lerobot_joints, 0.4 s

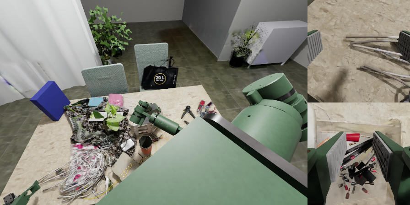R joints 122 -110 78 59 -41 -90 -135, 543 -427 134, 24 -45 -86, -47 -83 31, 34. L joints -79 -90 105 -100 18 45 -21, 608 417 126, 73 0 -69, 0 -100 0, 85. Torso joints 319. Base. Head -40 49. Camera 102 -41 920, 51 -43 -75, -64 -76 0
{"right_j1.pos": 121.8, "right_j2.pos": -110.5, "right_j3.pos": 77.8, "right_j4.pos": 58.7, "right_j5.pos": -40.9, "right_j6.pos": -90.5, "right_j7.pos": -135.2, "right_grip.pos": 39, "left_j1.pos": -79.2, "left_j2.pos": -90.1, "left_j3.pos": 105.3, "left_j4.pos": -100.2, "left_j5.pos": 18.4, "left_j6.pos": 45.3, "left_j7.pos": -21.5, "left_grip.pos": 100, "t1.pos": 319.0, "forward.pos": 0.0, "left.pos": 0.0, "turn_left.pos": 0.0, "pan.pos": -39.9, "tilt.pos": 48.7}

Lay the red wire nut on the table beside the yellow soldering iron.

{"right_j1.pos": 129.5, "right_j2.pos": -110.6, "right_j3.pos": 81.7, "right_j4.pos": 51.7, "right_j5.pos": -35.9, "right_j6.pos": -94.7, "right_j7.pos": -136.9, "right_grip.pos": 42, "left_j1.pos": -79.2, "left_j2.pos": -90.1, "left_j3.pos": 105.3, "left_j4.pos": -100.2, "left_j5.pos": 18.4, "left_j6.pos": 45.3, "left_j7.pos": -21.5, "left_grip.pos": 100, "t1.pos": 319.0, "forward.pos": -0.1, "left.pos": 0.0, "turn_left.pos": 0.0, "pan.pos": -39.9, "tilt.pos": 48.6}
